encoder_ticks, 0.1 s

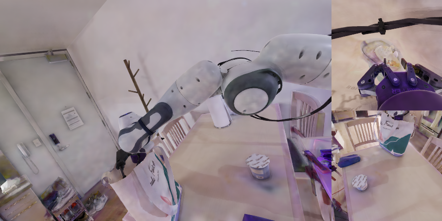R joints 19 58 -17 -57 21 120 131, 801 147 184, 11 10 -99, 77 -64 2, 56. Camera 266 519 620, 56 -79 -24, -81 -46 -37
2262,2707,1854,1398,2291,3411,3539,56

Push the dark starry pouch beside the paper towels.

2251,2714,1869,1407,2306,3421,3520,56
